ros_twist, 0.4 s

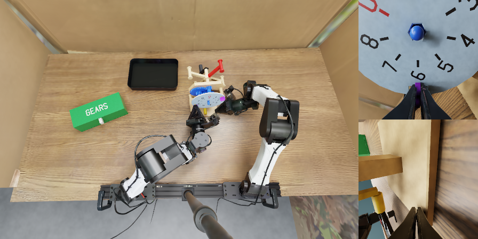R 377 -154 24, -3 81 -58, 3 -58 -81, 0. L 351 -37 129, 100 4 0, 2 -48 -88, 7. Camera 33 34 893, 33 1 -94, -1 -100 -1

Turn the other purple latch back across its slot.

right_twist: {linear: {x: 0.000, y: 0.000, z: 0.000}, angular: {x: 0.00, y: 0.00, z: 0.00}}
right_gripper: {position: 0.000}
left_twist: {linear: {x: -0.001, y: -0.002, z: -0.002}, angular: {x: -0.04, y: 0.01, z: -0.01}}
left_gripper: {position: 0.030}
